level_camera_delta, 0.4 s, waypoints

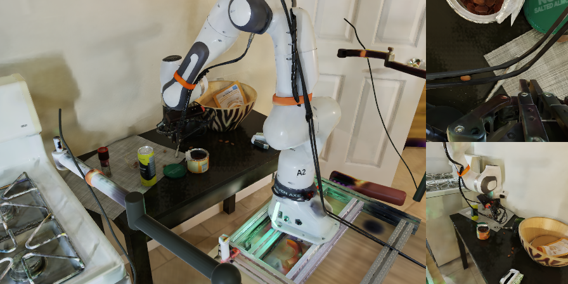R -158 773 1277, -5 100 7, -86 -1 -50, 8. Camera 859, 0 52 85, 100 0 0

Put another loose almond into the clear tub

R379512456495503497492
